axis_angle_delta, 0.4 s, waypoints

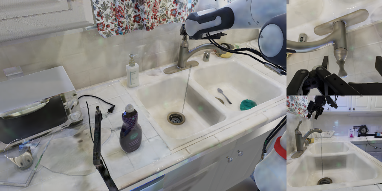R 744 143 484, 57 2 -82, -4 100 0, 80. Camera -280 407 957, 77 -1 -64, -1 -100 0

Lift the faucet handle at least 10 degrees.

position: -3.2 -0.4 0.1; rotation: -0.06 -0.61 -0.79 1.2; gripper: 8.8
